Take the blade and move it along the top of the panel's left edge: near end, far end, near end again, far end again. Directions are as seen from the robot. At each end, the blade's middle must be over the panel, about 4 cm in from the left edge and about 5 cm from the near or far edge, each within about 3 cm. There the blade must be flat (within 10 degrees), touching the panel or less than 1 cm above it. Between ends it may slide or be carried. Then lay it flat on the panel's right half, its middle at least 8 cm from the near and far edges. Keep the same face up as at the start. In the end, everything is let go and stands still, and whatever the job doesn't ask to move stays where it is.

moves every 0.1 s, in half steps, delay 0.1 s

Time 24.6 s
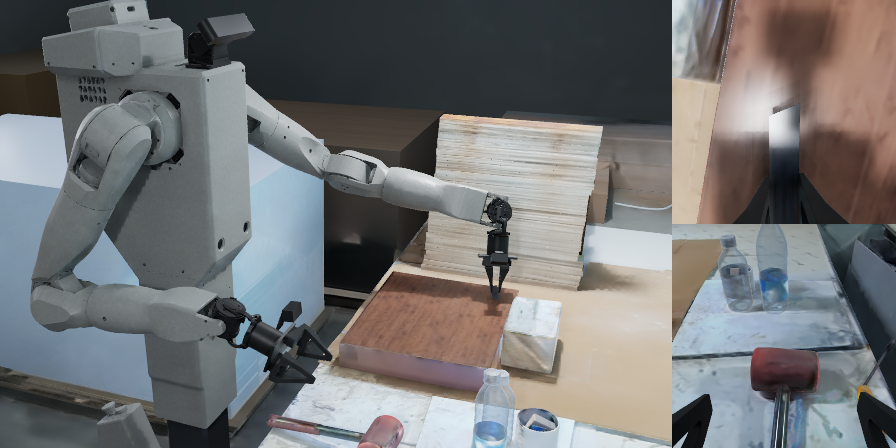C520 R494690564588533467464502407089e348682628 L607714699495595470401500517017e508649748 E500555

L414500410
L416500409
L418498410
L418498408
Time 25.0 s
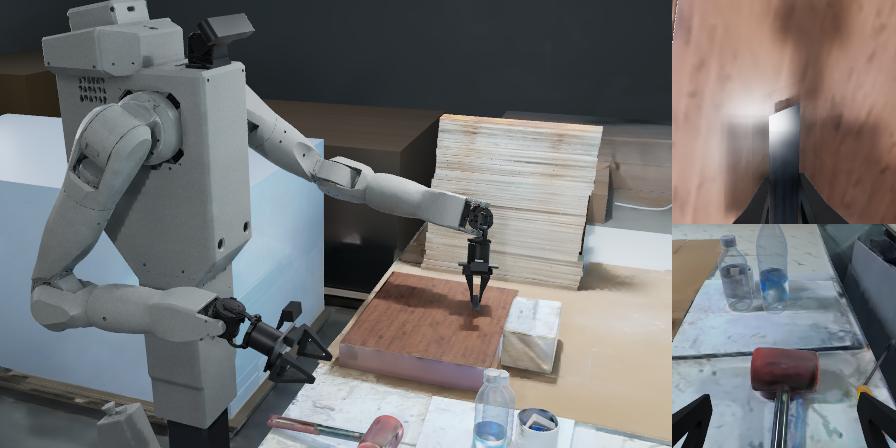C520 R494690564588533467464502407089e348682628 L591713681494595469401499517017e500654752 E500555

L417500406
L415506403
L414510399
L430514416
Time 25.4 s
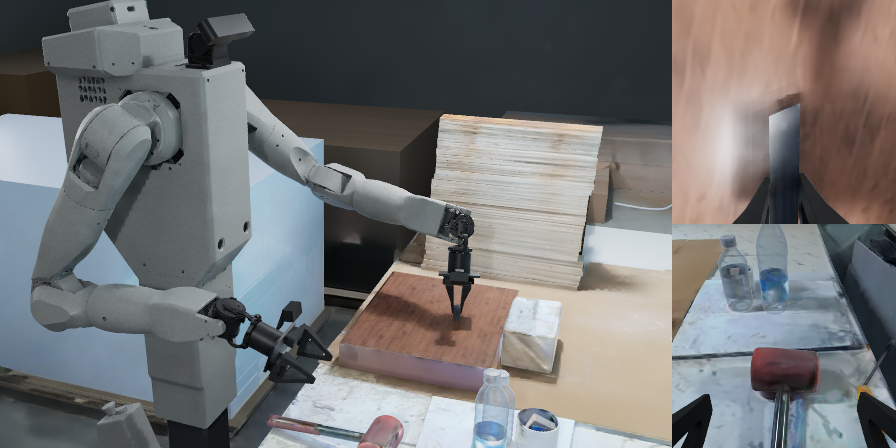C520 R494690564588533467464502407089e348682628 L575712664495595470401500516017e496659752 E500555

L447514437
L474512467
L489510483
L500506496
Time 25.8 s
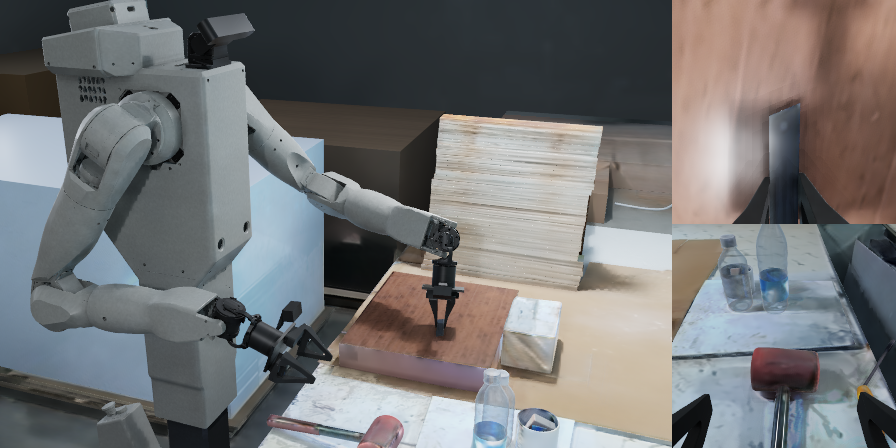C520 R494690564588533467464502407089e348682628 L565715653493595469402499518017e493663748 E500555

L501504497
hold
hold
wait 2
L502500499501500497514
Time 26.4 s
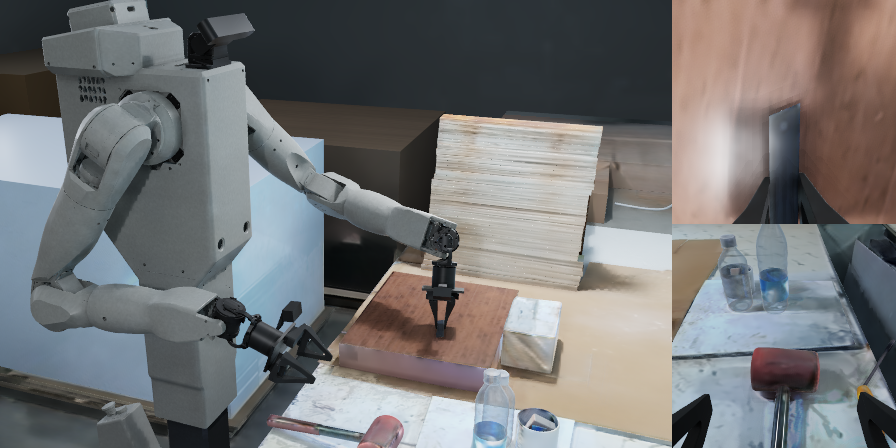C520 R494690564588533467464502407089e348682628 L565716653494595469402499518017e493663748 E500555

L502500499500500500513
L500500500500500500508
hold
hold
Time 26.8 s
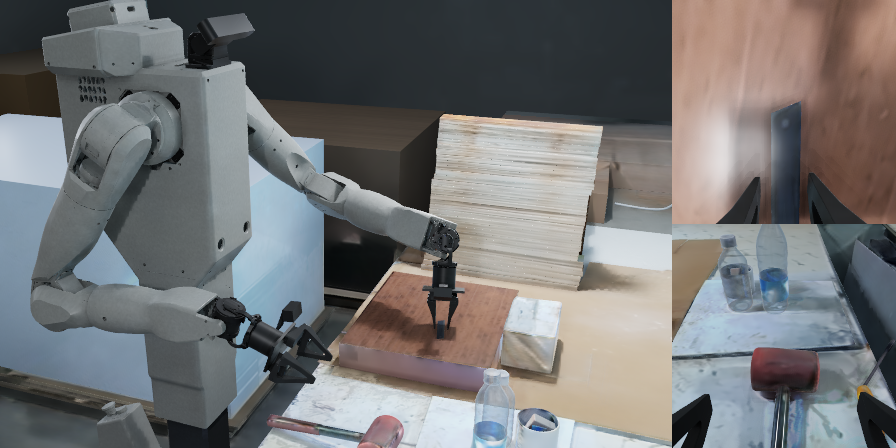C520 R494690564588533467464502407089e348682628 L566716654495595470401500517029e493663748 E500555

hold
L499484498500500500515
L500470500500500500515
L496440501500500500518
L496418506499500498511
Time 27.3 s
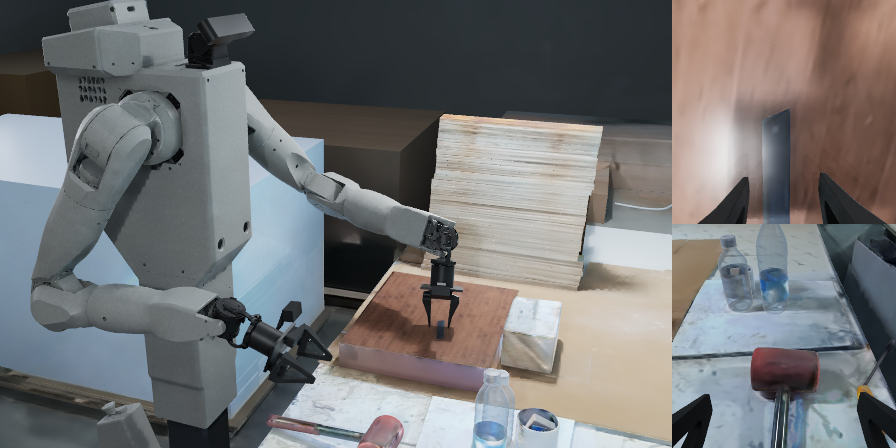C520 R494690564588533467464502407089e348682628 L564714653493595470402498517045e493663748 E500555

L496414510499500496506
L494420513
L493458509
L498486505
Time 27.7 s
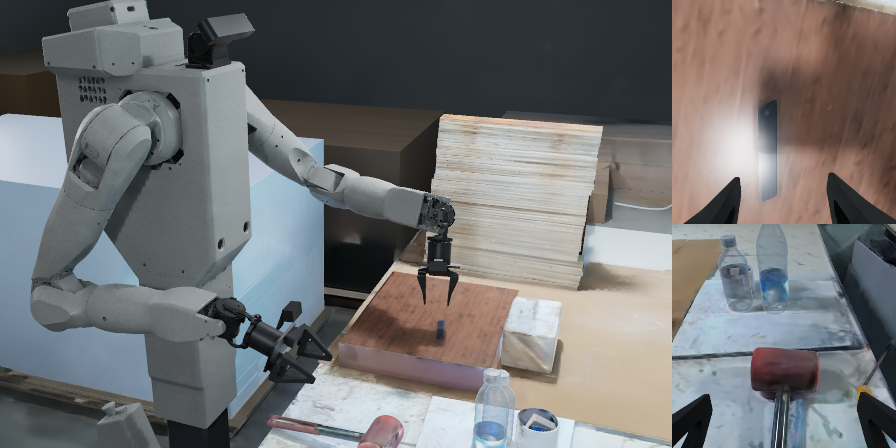C520 R494690564588533467464502407089e348682628 L562699654495595469402500517053e495659753 E500555

hold
hold
hold
hold
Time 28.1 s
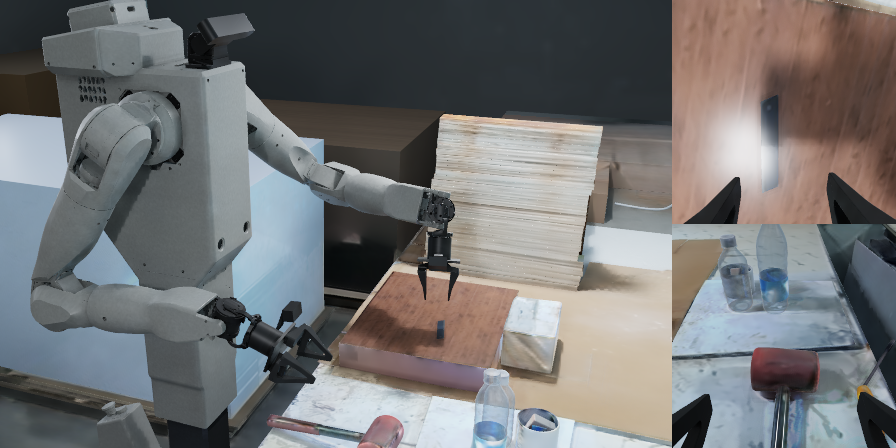C520 R494690564588533467464502407089e348682628 L562697655495595469402501517053e496658754 E500555

hold
hold
hold
hold
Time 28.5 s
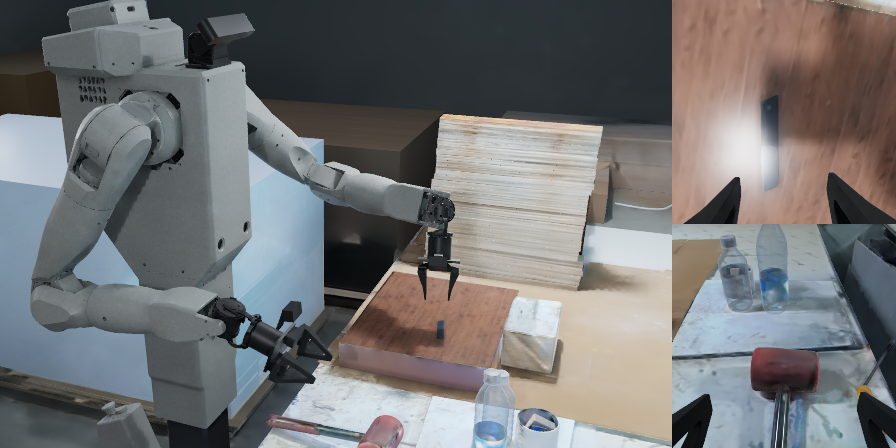C520 R494690564588533467464502407089e348682628 L562697655495595469401501517053e496658754 E500555

hold
hold
hold
hold
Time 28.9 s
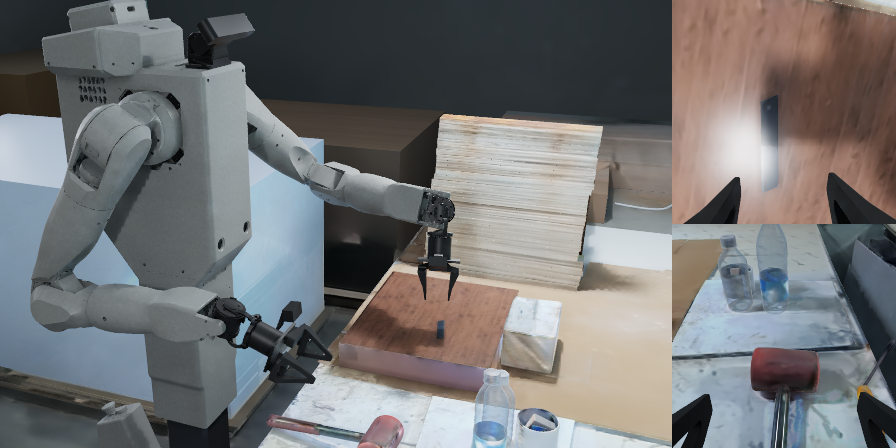C520 R494690564588533467464502407089e348682628 L562697655495595469401501517053e496658754 E500555

hold
hold
hold
hold
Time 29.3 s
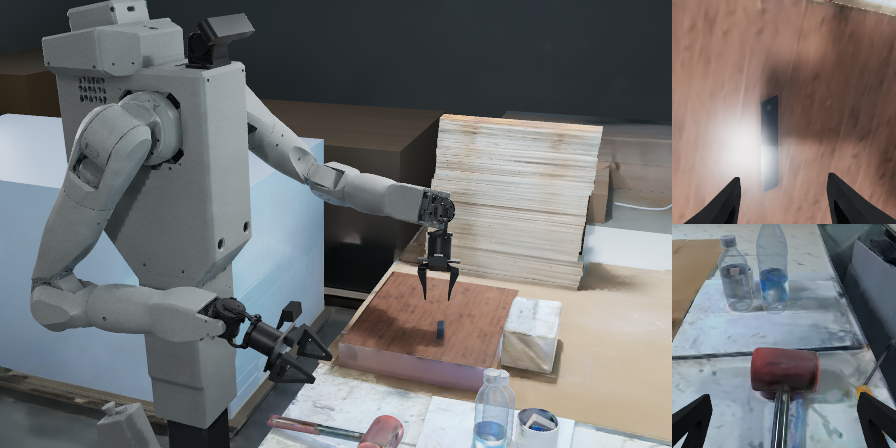C520 R494690564588533467464502407089e348682628 L562697655495595469401501517053e496658754 E500555

done
